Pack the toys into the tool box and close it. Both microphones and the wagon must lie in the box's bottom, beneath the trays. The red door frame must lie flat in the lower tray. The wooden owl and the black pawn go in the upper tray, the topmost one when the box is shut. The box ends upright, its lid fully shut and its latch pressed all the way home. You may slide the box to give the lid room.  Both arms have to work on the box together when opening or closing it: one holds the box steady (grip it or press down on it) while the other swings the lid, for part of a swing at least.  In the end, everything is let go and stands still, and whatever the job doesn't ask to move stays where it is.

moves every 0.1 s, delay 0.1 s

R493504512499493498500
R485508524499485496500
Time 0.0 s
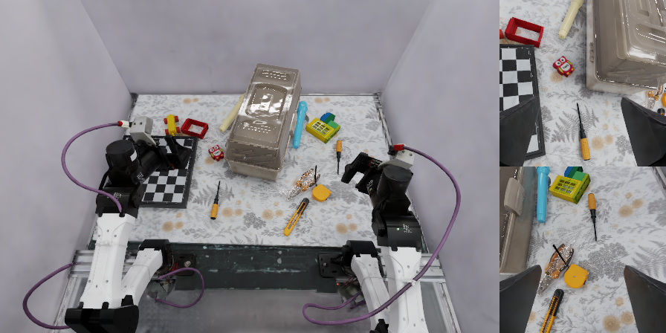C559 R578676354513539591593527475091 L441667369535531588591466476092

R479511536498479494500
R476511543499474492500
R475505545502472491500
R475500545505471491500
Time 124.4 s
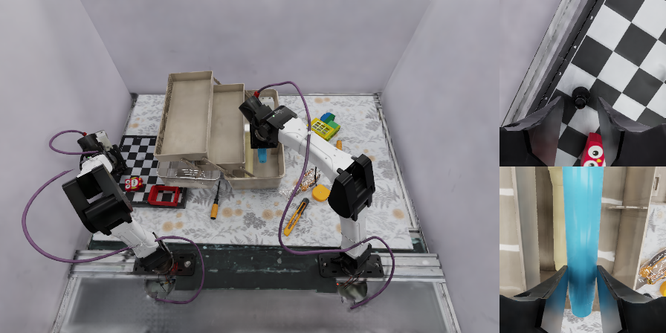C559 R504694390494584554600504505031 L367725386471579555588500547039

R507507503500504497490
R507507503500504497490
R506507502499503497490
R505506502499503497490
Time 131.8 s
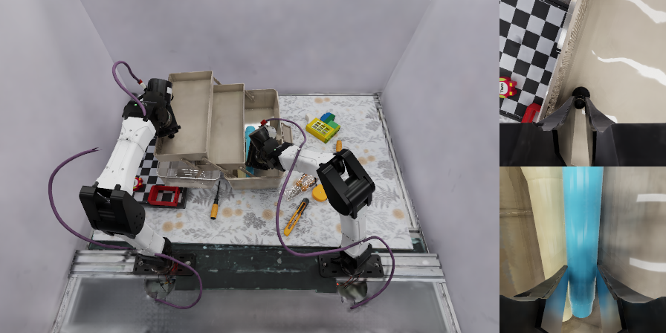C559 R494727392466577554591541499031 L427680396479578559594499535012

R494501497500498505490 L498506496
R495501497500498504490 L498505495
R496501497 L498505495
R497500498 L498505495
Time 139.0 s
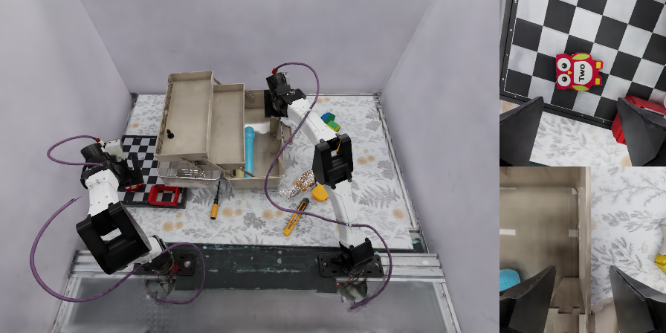C559 R523710442499573568600500501060 L386714369486581557597499525084

R498496500 L495490508504500502500
R498500500 L497494504
R498503499 L498496502
R499506498
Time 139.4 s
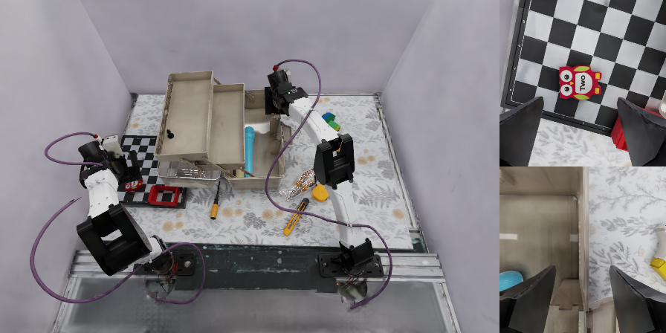C559 R523708442499571570600501501060 L385711371485578561597500524084

R499505498
R499506498 L500502498
R499505498 L500502498
R499505498 L500502498
R499505498 L500502498
R499505498 L500502498
R499505498 L500502498
R499505498 L500502498
R499505498 L500502498
R499504499 L500502498
R499503499 L500502499
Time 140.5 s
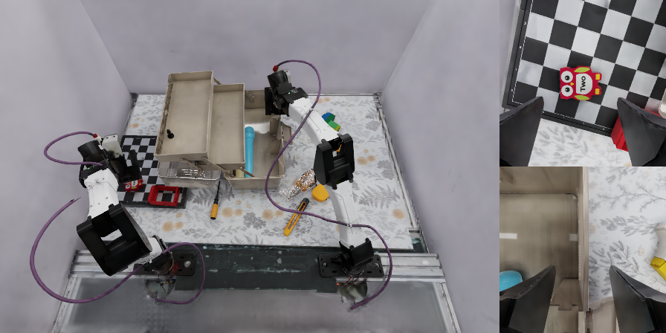C559 R523708442499572570600501501060 L385711371485578560597500524084

R498502499
R498502499
R499501500500500500460 L499513502
R499502500500500500460 L499524504500499500500
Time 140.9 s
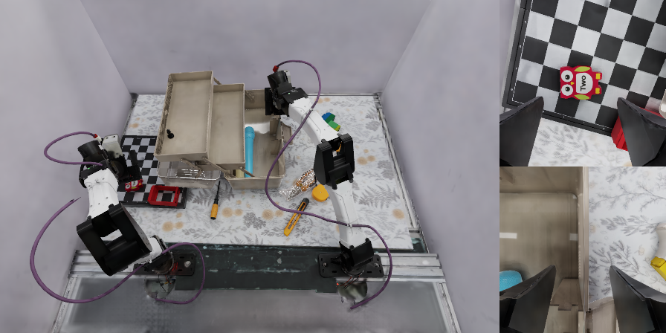C559 R523708442499572570600501501049 L385711371485579560597500525084

R499502500500500500460 L498534506
R499501500500500500479 L499542506
R499500500500500500484 L500540505
R498499500500500500491 L500534505
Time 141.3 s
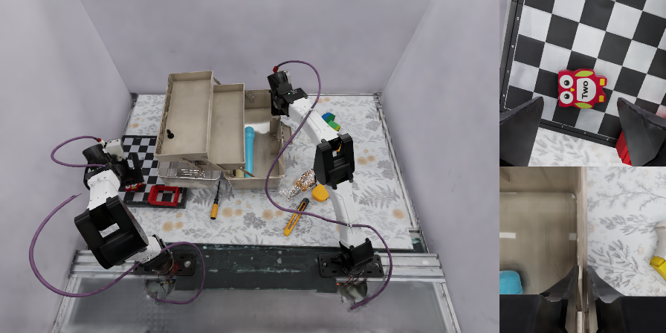C559 R523709442499572569600500501010 L384721372485580558597500525084

R498500500500500501491 L500521505503499501500
R499500501500500501491 L501512504503499501500
R500505499499500500491 L501506503
R501511497497500499491 L503506501
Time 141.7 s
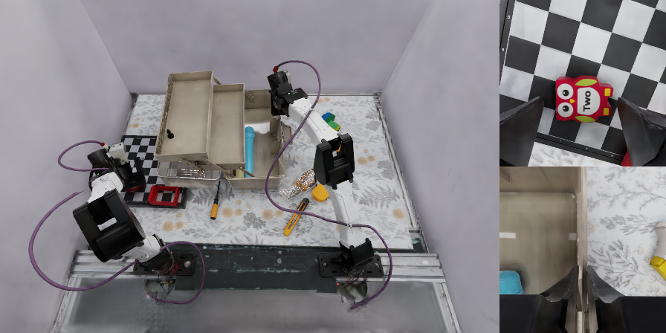C559 R523709442499572569600500501010 L383725374483578560597501526084

R501516496496500498491 L504508499
R503521494495500498491 L505508498
R508521494495502497491 L504508497
R513522493494503497491 L503505499
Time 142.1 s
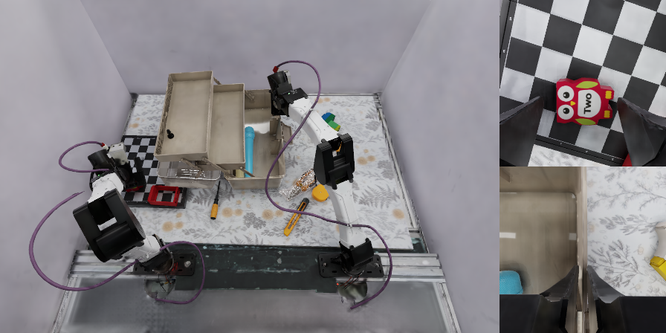C559 R523709442499572570600500501010 L383726373483579560596500527084

R517522492494505496491 L502502500
R522522491494506495491
R527522490494508495491
R532521490494509494491
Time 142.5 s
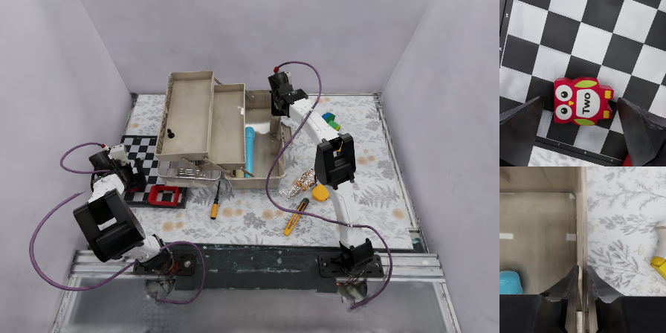C559 R524710442499572570600501500010 L383726373483578560596500527084

R535520490493511493491
R538519490493512492491
R538518490493511492491
R541518489493513492491
